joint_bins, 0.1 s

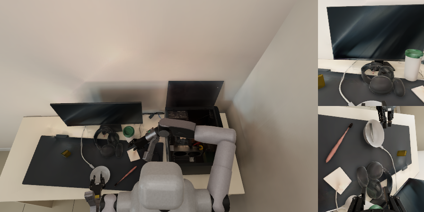R joints 95 22 -105 -96 14 -17 35, 329 167 209, -13 72 -69, 21 70 69, 35. L joints 83 7 -22 -125 -29 -32 -10, 178 377 121, 97 14 -22, 14 -99 0, 33. Camera -82 39 1333, 53 -3 -85, -3 -100 2

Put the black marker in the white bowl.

128 128 128 128 128 128 128 131 133 128 125 122 125 131 128 146
